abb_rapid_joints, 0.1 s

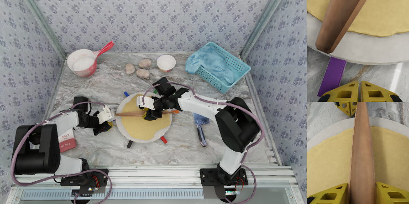R joints 40 104 68 -21 -32 -44, 273 45 90, 0 70 -72, 100 5 4, 27. L joints 1 83 33 -27 37 65, 242 218 21, 20 -59 -79, -92 -38 5, 0. Camera -113 -3 857, 50 0 -86, 0 -100 -1
T_ROB_R: MoveAbsJ [40.3,104.3,68.1,-21.3,-32.4,-43.7], vmax, fine, tool0;
T_ROB_R: g_MoveTo 27.2;
T_ROB_L: MoveAbsJ [1.1,83.1,32.8,-27.1,37.1,65.4], vmax, fine, tool0;
T_ROB_L: g_MoveTo 0.0;

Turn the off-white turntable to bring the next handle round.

T_ROB_R: MoveAbsJ [45.9,95.3,56.0,-9.4,-26.3,-36.6], vmax, fine, tool0;
T_ROB_R: g_MoveTo 16.7;
T_ROB_L: MoveAbsJ [2.1,92.1,40.9,-25.5,37.7,67.7], vmax, fine, tool0;
